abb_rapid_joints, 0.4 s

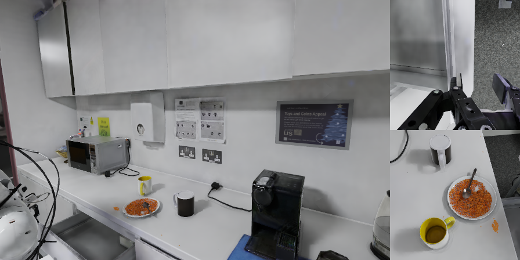R joints -4 -27 91 -155 17 158 -18, 128 414 -40, 34 4 -94, -94 0 -34, 46. Camera -101 -767 552, 80 58 -14, 59 -81 -2
MoveAbsJ [-3.9,-26.8,91.3,-155.0,17.3,158.4,-18.0], vmax, fine, tool0;
g_MoveTo 46.0;

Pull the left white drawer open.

MoveAbsJ [-3.0,-25.6,89.7,-155.2,15.9,157.0,-19.4], vmax, fine, tool0;
g_MoveTo 45.6;
